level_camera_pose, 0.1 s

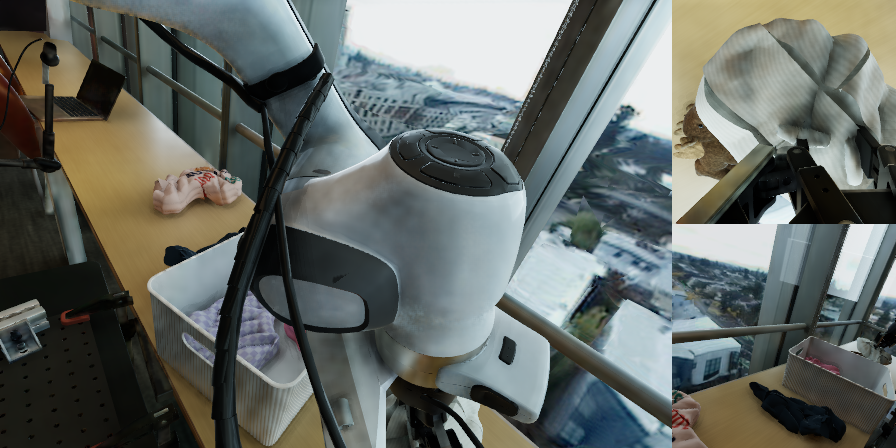R 174 366 225, 29 94 16, -24 -8 97, 38. Camera 552, 11 49 87, 98 -22 0
R544591306529594516476492597038

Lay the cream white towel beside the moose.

R544603305513599507476497597000
